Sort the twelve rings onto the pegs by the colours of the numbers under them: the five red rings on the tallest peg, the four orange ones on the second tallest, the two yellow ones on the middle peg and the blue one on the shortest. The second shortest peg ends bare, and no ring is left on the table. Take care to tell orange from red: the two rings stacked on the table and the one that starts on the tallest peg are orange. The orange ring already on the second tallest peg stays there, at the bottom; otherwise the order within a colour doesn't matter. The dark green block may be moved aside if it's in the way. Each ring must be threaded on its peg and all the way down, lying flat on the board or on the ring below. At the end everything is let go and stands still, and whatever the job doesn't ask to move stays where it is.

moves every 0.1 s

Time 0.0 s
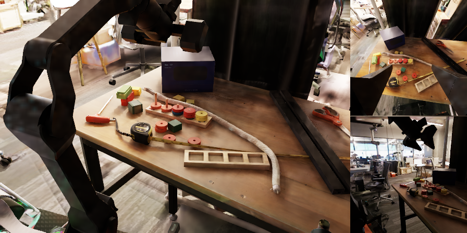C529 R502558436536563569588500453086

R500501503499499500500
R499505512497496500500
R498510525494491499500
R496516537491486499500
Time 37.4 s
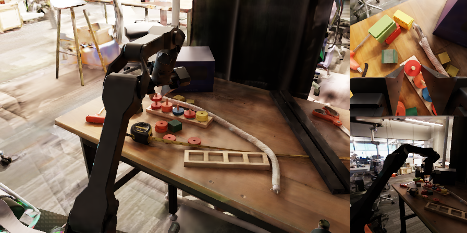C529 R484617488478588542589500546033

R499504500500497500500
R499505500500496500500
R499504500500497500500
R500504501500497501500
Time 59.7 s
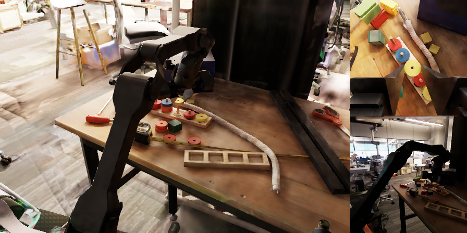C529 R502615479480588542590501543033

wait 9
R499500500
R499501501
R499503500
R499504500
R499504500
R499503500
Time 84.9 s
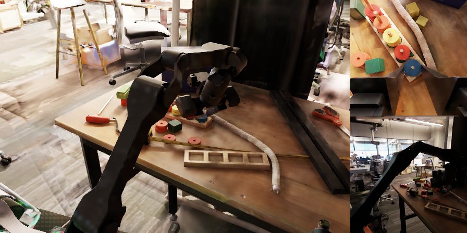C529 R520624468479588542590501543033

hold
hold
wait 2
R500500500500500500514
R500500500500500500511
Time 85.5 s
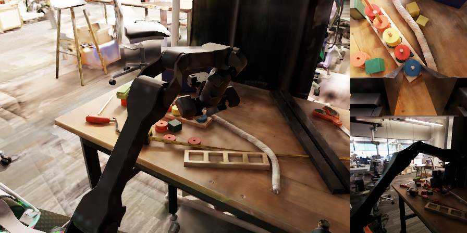C529 R520624468479588542590501543042

R500500500500500500507
hold
R500499500500500500505
hold
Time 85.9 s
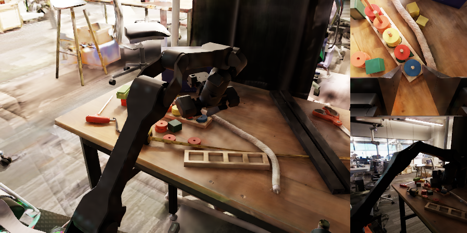C529 R520624468479588542590501543043

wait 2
R500494500
R500486500
R495485503
R490489506
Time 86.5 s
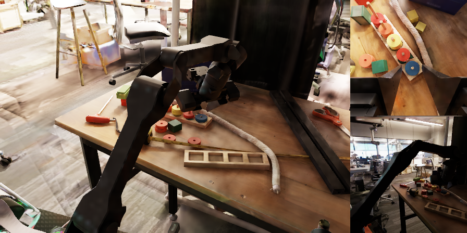C529 R519619469479588542590501543043

R490496506
R493498504
R494500503
R495501503
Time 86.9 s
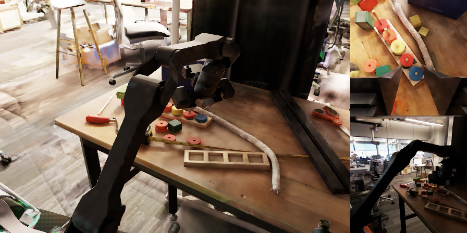C529 R516618471479588542590501543043

R495501503
R496501502
R498500501
R498500501
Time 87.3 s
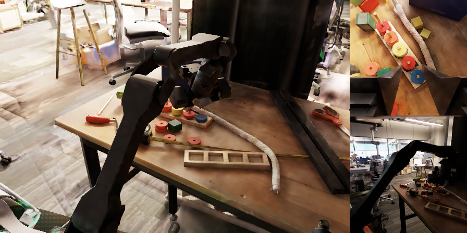C529 R514619472479588542590501543043

R497500502
R496500502
R496500502
R497501502
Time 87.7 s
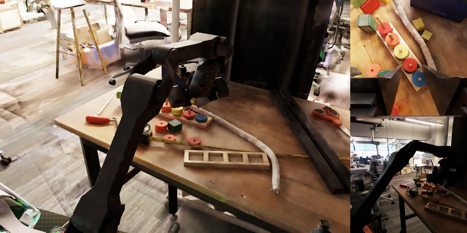C529 R512619472479588542590501543043

R497501502
R497501502
R496501502
R497499502
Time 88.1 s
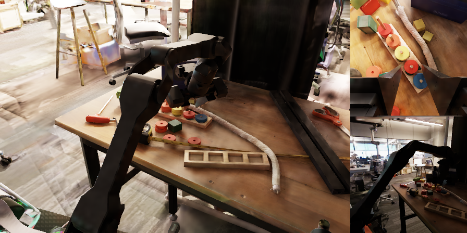C529 R511619473479588542590501543043

hold
hold
hold
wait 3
R500503500
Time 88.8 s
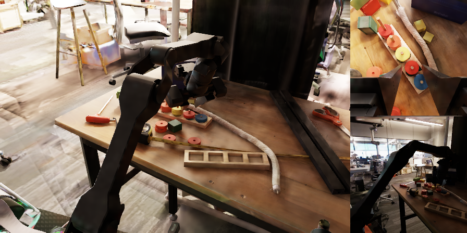C529 R511619473479588542590501543043

R500504500
R500505500
R500504500
R500504499
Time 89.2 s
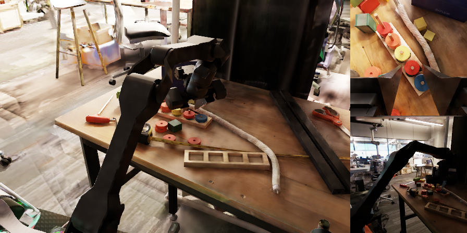C529 R511621473479588542590501543043

R500504500
R500504500
R500504500
R500505500
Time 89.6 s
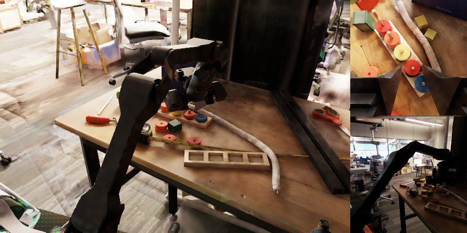C529 R511622473479588542590501543043

R500505500
R500504500
R500505500
R500503500
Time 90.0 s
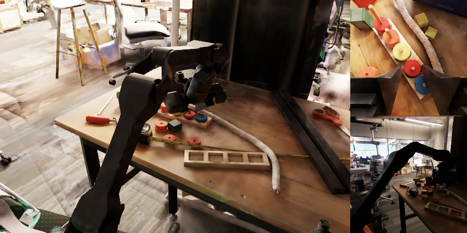C529 R511624473479588542590501543043

hold
hold
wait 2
R499500500501500500483
R500500499500500500483
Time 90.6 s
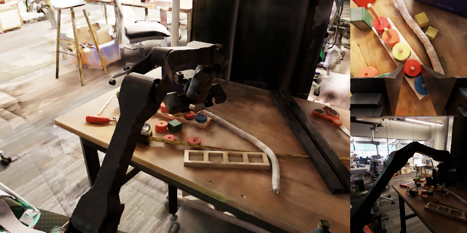C529 R511624473479588542590501543034

R500501500500500500493
R500500500500500500494
R500501500500500500494
R500500500500500500494
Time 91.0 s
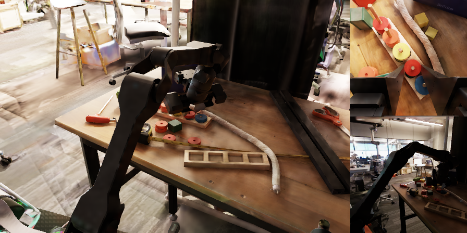C529 R511624473479588542590501543033

R500491499500500500504
R500481500
R499476500
R498476501
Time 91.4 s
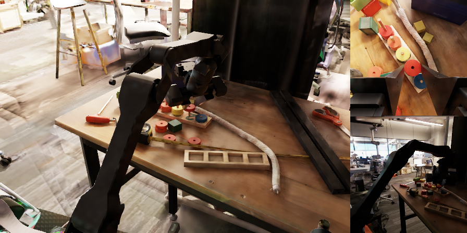C529 R511617473480588543590500543033

R495480502
R492480504500501500500
R489481506500502500500
R487483507500503500500
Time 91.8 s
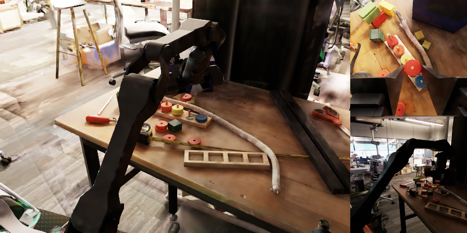C529 R507609475480588543591501541033

R486485508500506500500
R485485508501509500500
R491491505500506501500
R498497502
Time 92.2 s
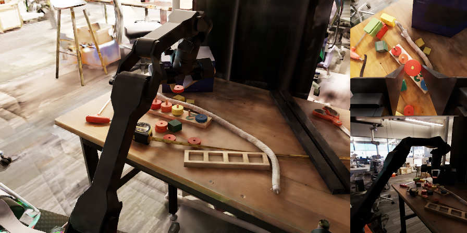C529 R502604478484588544594501533033

hold
hold
hold
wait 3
R482504512
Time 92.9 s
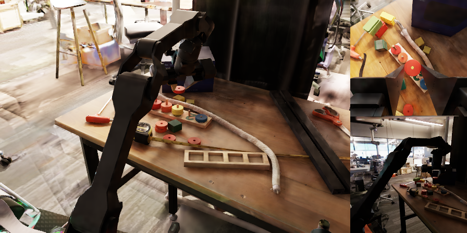C529 R502605479484588544594501533033

R447511531
R435514535
R461510519
R493503504
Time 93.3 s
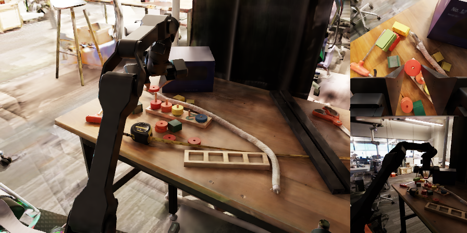C529 R484609489483588544594501534033

R504501499
hold
hold
hold
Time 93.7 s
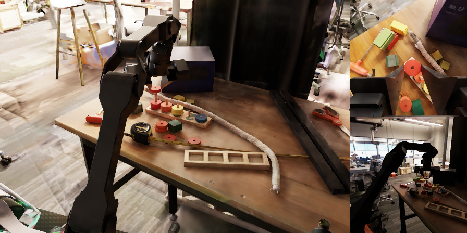C529 R484609488484588544594501533033

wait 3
R500502500
R500503500
R499503500
R499503501
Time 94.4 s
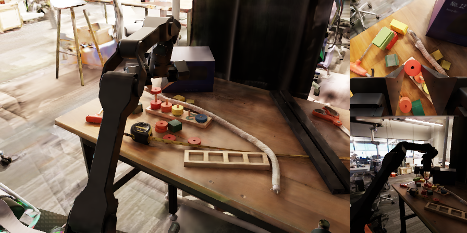C529 R484610488484588544594501533033

R500503500
R500504500
R500505500
R500504500
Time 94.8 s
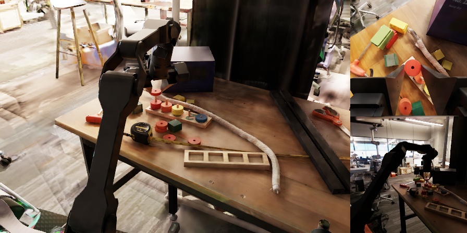C529 R484612488484588544594501533033

R500504500
R500504501
R500505501
R500504500
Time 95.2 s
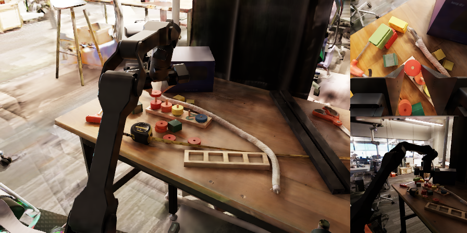C529 R484613488484588544594501533033

R499505500
R500503500
R500504500
R500504500
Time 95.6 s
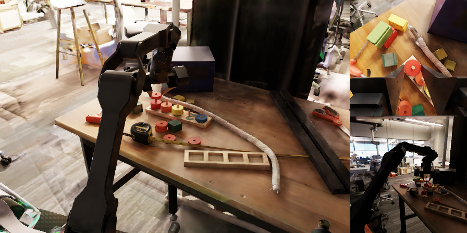C529 R484615488484588544594501533033

R500504500
R500504500
R500504501
R500505500
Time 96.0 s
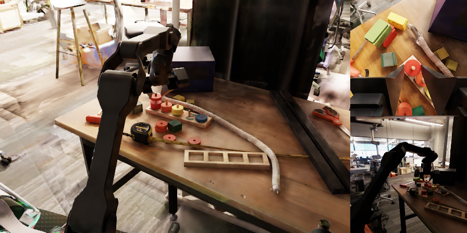C529 R484617488484588544594501533033

R500504500
R500504500
R500504500
R500504500
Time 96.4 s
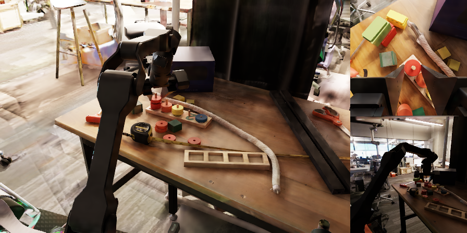C529 R484618488484588544594501533033

R500503501
R500502500
hold
hold
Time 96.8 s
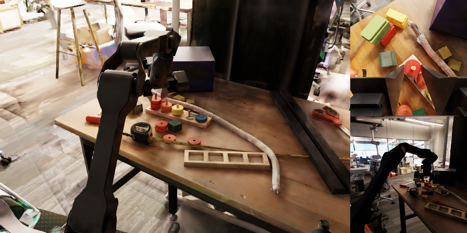C529 R484619488484588544594501533033

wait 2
R500501500500499500514
R500501500500499500511
R499499501501500500507
hold
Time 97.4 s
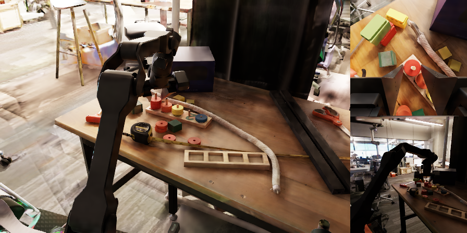C529 R484619488484588544594500534041

R500500500500500500505
hold
hold
hold
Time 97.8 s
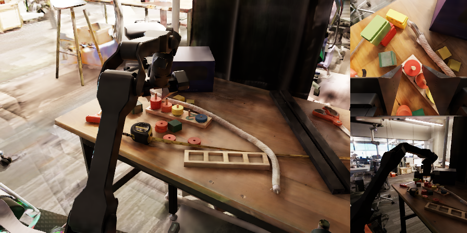C529 R484619488484588544594500534043

R500494500
R500488500
R500485500
R500485500
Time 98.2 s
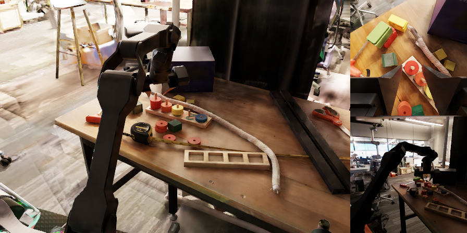C529 R484614488484588544594500534043

R500492500
R500498500
hold
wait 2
R501501498
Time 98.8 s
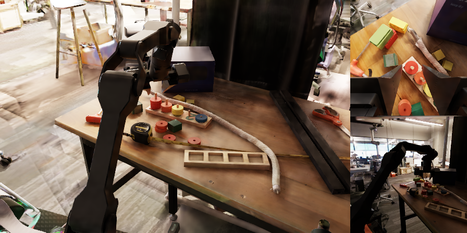C529 R484613488484588544594500534043

R504499493499503500500
R508498486499507500500
R512497479499510500500
R513499472498512500500
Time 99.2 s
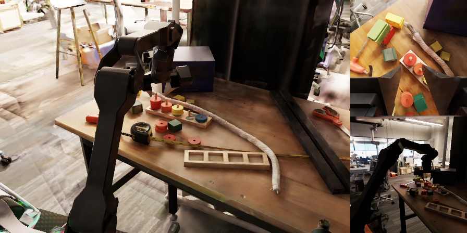C529 R487612482488589544597501525043

R515500466498514500500
R514502461498516500500
R514504458498517500500
R512506456498516500500
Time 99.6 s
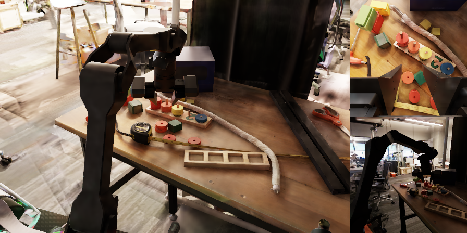C529 R493613466498590543600501503043

R510509455498516500500
R507510457499515500500
R505511461499514500500
R504510468499511499500
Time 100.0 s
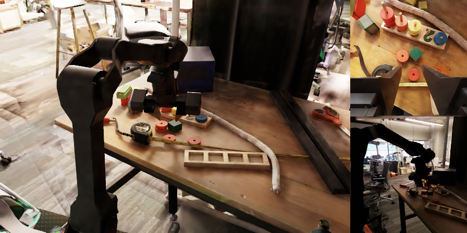C529 R496616449507591541599501483043

R503509475499508500500
R501505485500505500500
R501501493
hold
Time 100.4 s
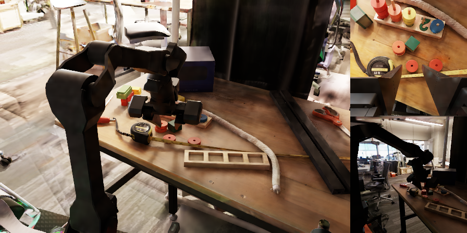C529 R496618444509591540597500477043

hold
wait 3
R501504500
R501507501
R501507501
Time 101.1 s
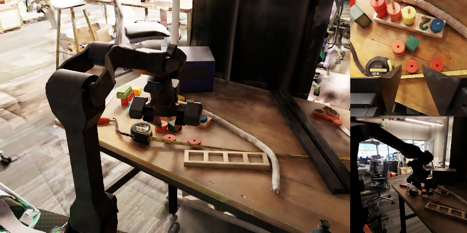C529 R496619444509591540597500477043

R500507501
R501508501
R501507500
R500506500
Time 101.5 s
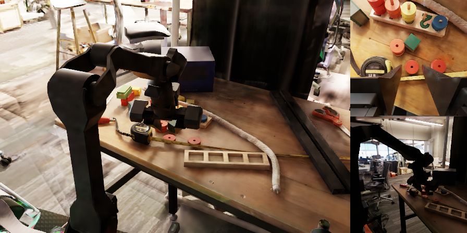C529 R496622444509591540597500477043

R500506500
R500505500
R500505500
R500505500
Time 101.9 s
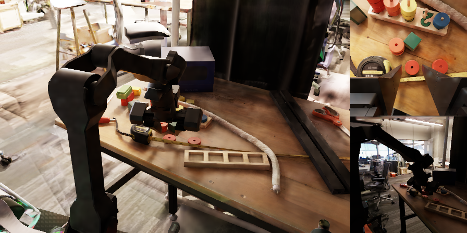C529 R496624444509591540597500477043

R500505500
R500504500
R500504500
R500505500
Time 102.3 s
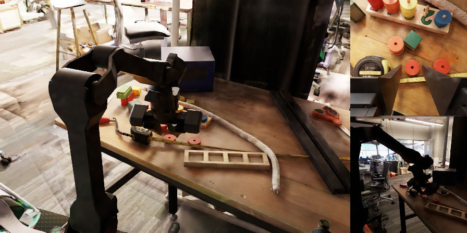C529 R496625444509591540597500477043

R500505500
R500505500
R500505500
R500504500
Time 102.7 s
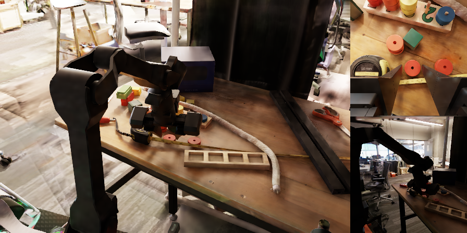C529 R496627444509591540597500477043

R500503500
hold
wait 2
R500500500500500500483
R500500500500500500483
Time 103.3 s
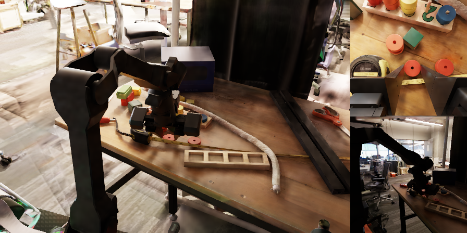C529 R496627444509591540597500477033

R500500500500500500493
R500500500500500500495
R500500500500500500495
R500500500500500500494
R500493500500500500505
R500486500
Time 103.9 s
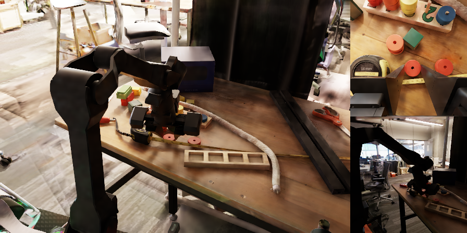C529 R496626444509591540597500477033

R500481500
R500480500
R500481500
R500481500
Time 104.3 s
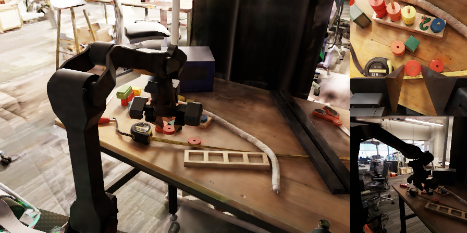C529 R496619445509591540597500477033

R500488500
R500494500
hold
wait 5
R500499502
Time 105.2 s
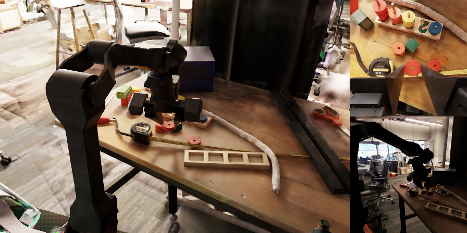C529 R496616445509591540597500477033

R501496509
R501492518
R499489526
R498487533
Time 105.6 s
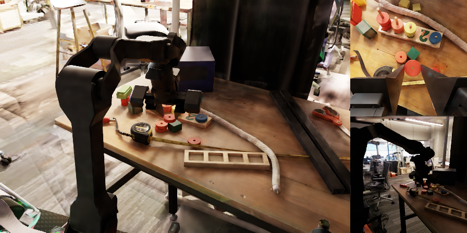C529 R496613453509591540597500477033

R497487538
R495487541
R492489542
R489491541500499500500
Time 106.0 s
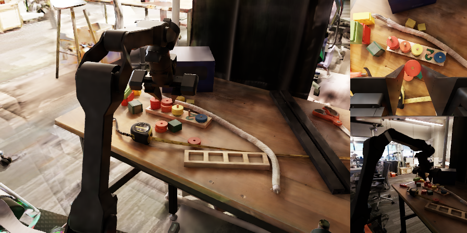C529 R494609469509591540597500477033

R488494539
R486496537
R486498532
R486500527
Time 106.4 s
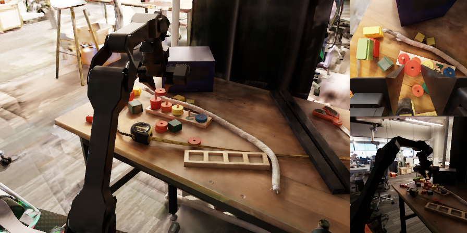C529 R488608483509591540598500478033

R487502522
R491502516
R494501509
R498500503
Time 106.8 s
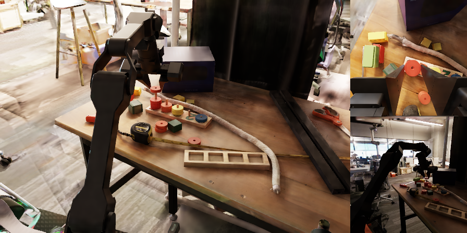C529 R485609489509591540598499478033

hold
hold
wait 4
R500502501
R500504500
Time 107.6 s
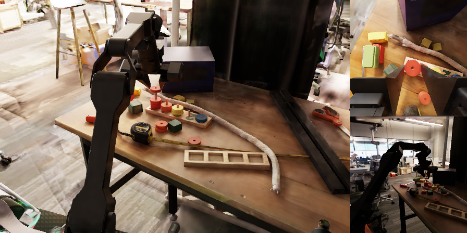C529 R485609489509591540598499478033

R500504500
R500504500
R500503500
R500504500
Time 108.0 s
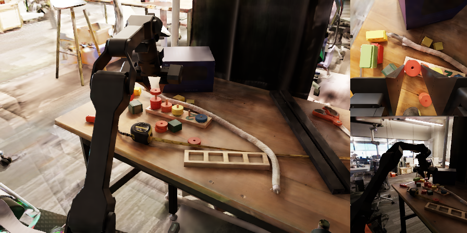C529 R485611489509591539598499478033

R500504500
R499503500
R500504500
R500504500
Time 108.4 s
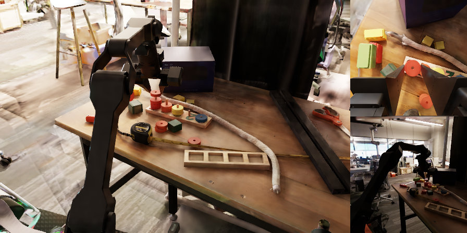C529 R485613489509591539598499478033

R500503500
R500504500
R500504500
R500504500
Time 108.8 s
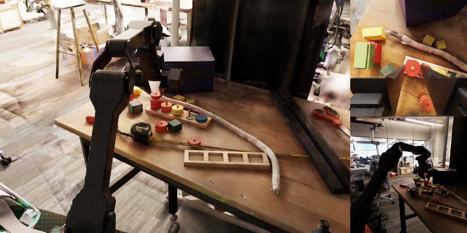C529 R485614489509591539598499478033

R500504500
R500503500
R500503500
R500504500
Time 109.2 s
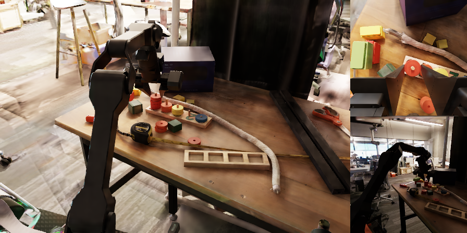C529 R485616489509591539598499478033

hold
hold
hold
hold
R500500500501499500514
